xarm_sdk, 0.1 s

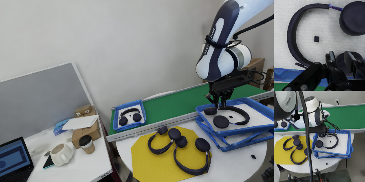R 477 -176 171, -6 -11 -99, 31 94 -12, 24. Camera 58 315 599, 90 -17 -40, -28 -93 -24
arm.set_servo_cartesian([477.1, -175.9, 170.7, -172.9, -1.4, 161.8])
arm.set_gripper_position(235)

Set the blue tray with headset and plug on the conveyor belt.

arm.set_servo_cartesian([478.9, -140.2, 172.9, -166.0, -2.6, 160.7])
arm.set_gripper_position(229)
